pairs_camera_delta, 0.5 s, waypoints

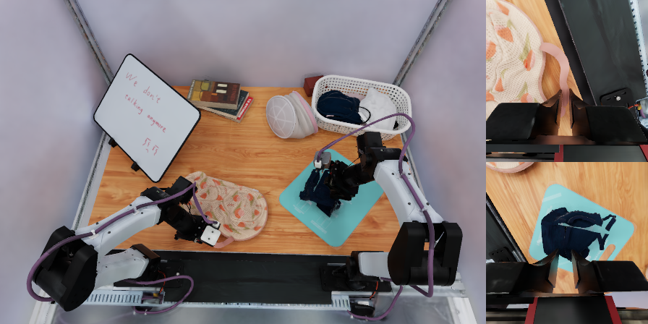R 279 89 934, -49 29 82, 33 -81 49, 29. L -127 237 931, 56 61 55, -41 79 -46, 11. Camera 955, -1 -51 -86

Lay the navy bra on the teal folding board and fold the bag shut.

R: position x=+5 y=+20 z=+21 rotation rx=-2.1 ry=+3.5 rz=-1.2 grip=-29 | L: position x=+0 y=+13 z=+14 rotation rx=-1.2 ry=-0.5 rz=+0.4 grip=-11
